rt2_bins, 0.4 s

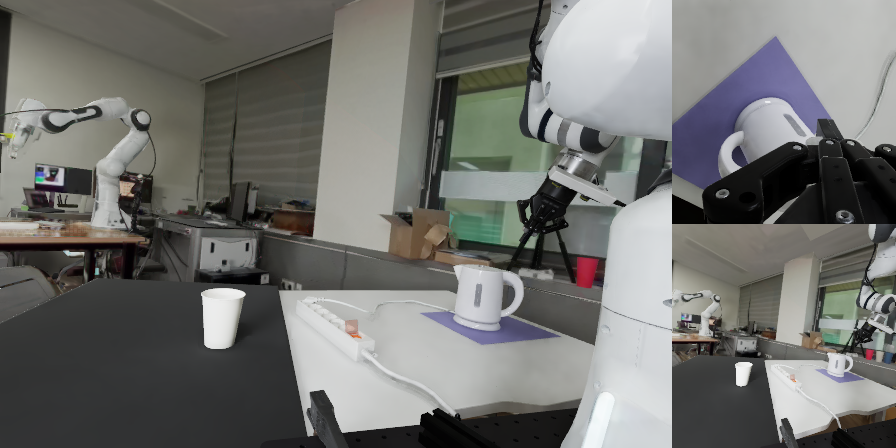R 512 -357 288, 33 25 -91, 43 82 38, 0. Camera -168 338 311, 96 -27 -4, -27 -96 10

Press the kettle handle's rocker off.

0 148 106 114 134 121 112 255
